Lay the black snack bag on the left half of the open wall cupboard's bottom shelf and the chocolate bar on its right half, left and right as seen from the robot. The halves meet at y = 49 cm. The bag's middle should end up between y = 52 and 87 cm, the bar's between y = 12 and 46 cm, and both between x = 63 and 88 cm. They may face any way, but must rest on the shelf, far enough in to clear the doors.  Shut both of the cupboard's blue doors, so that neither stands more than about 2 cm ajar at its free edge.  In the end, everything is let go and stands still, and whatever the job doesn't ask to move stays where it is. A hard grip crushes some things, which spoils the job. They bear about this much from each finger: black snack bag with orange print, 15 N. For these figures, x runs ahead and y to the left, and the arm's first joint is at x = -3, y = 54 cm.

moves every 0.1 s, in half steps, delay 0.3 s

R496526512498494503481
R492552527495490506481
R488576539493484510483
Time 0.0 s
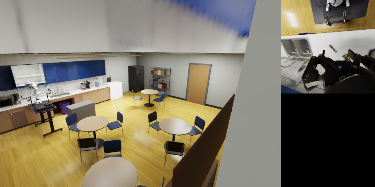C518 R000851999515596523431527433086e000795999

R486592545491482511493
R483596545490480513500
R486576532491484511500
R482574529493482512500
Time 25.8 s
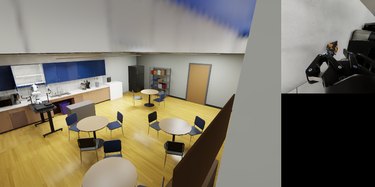C518 R000940999461582457451442435057e000823999

R451526531493500500500
R458522528
R463518525
R469516521497502500500
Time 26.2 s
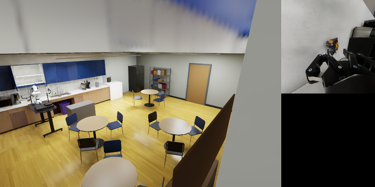C518 R000945999461579453452439437057e000834999

R472512516
R475510516496502502500
R478510516
R479510517
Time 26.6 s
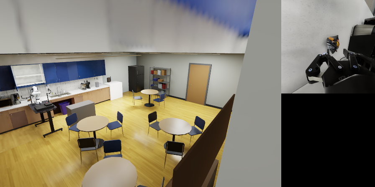C518 R000948999462579452452438438057e000842999

R483508515
R489504511
R491502508
R495500506
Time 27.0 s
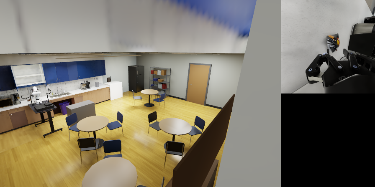C518 R000949999461578451452437438057e000847999

R496498505
R498498503
R498498503
hold
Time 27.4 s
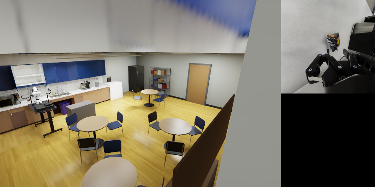C518 R000950999461578451452437438057e000849999

hold
hold
hold
hold
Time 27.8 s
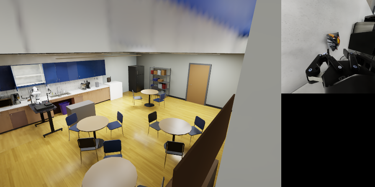C518 R000950999461578451452437439057e000849999

R493514492
R484530485
R476544479
R470552477
R467556477
R467552480
R473540486
